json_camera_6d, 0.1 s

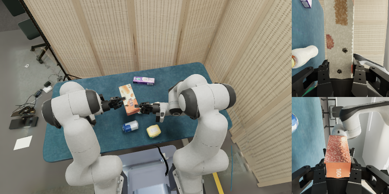R -61 75 1139, -100 -4 6, -3 -55 -83, 39. L -154 25 1177, 95 -29 15, -3 -54 -84, 39. Camera 1176, -2 -55 -83
{"right": {"position": [-0.061, 0.075, 1.139], "rotation": [-0.062, 0.831, -0.552, -0.026, -0.555, -0.832], "gripper": 0.039}, "left": {"position": [-0.154, 0.025, 1.177], "rotation": [-0.323, -0.790, 0.521, -0.032, -0.541, -0.840], "gripper": 0.039}}

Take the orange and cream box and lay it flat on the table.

{"right": {"position": [-0.062, 0.075, 1.138], "rotation": [-0.056, 0.832, -0.551, -0.022, -0.553, -0.833], "gripper": 0.000}, "left": {"position": [-0.153, 0.025, 1.180], "rotation": [-0.325, -0.782, 0.532, -0.015, -0.558, -0.830], "gripper": 0.000}}
